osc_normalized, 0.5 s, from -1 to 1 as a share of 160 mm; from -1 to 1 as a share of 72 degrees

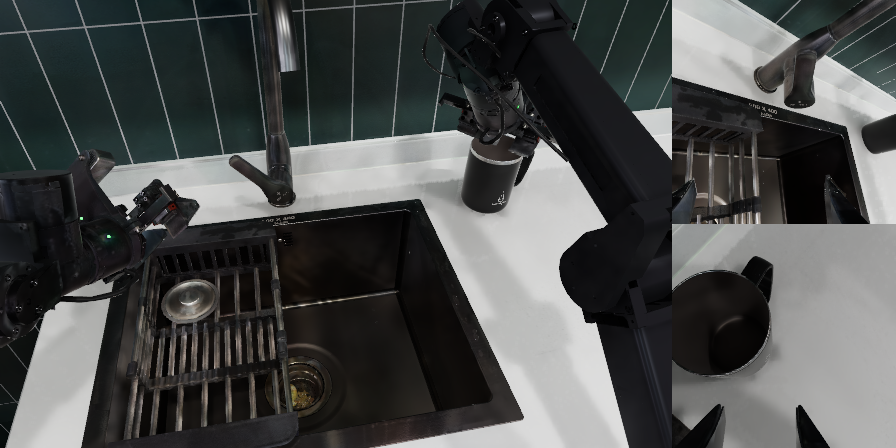R 516 -324 167, 37 -49 -79, -79 -62 1, 36. L 461 137 145, 76 -51 -41, -11 -72 69, 67. Camera -23 23 559, 72 -13 -68, -18 -98 0

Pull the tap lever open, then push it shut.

done
